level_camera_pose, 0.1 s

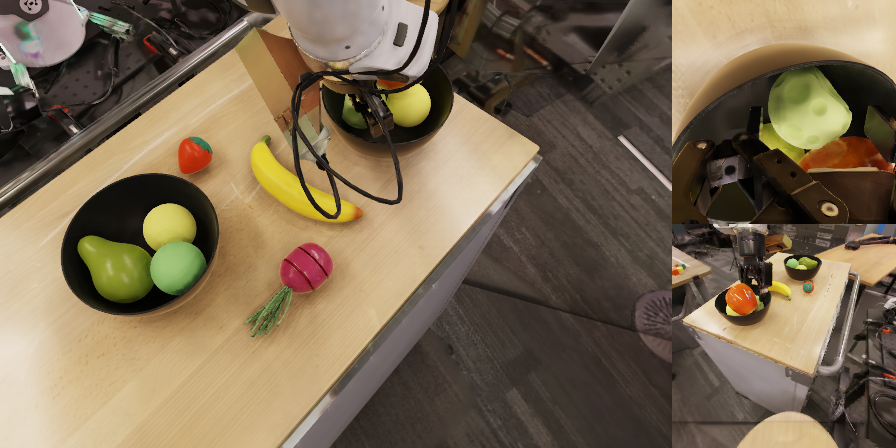R 33 498 442, 15 92 36, -47 -26 85, 75. Camera 553, 0 89 46, 100 0 0
R508624361515592536453474585075

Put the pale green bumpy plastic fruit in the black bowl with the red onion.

R509628362517592535453476585075
